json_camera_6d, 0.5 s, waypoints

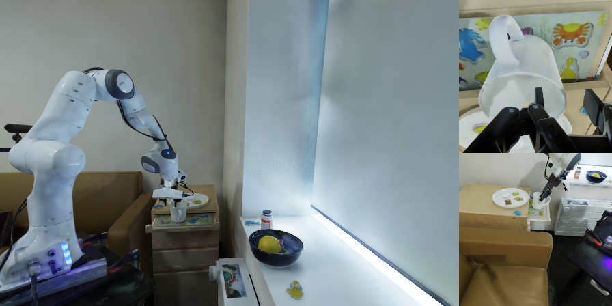R -320 280 1236, -12 81 58, -99 -10 -7, 49. Camera 506, 0 -99 -13
{"arm": {"position": [-0.320, 0.280, 1.236], "rotation": [0.004, 0.580, -0.815, -0.993, -0.095, -0.072], "gripper": 0.049}}

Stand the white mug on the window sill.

{"arm": {"position": [-0.322, 0.296, 1.251], "rotation": [0.005, 0.588, -0.809, -0.990, -0.109, -0.086], "gripper": 0.049}}
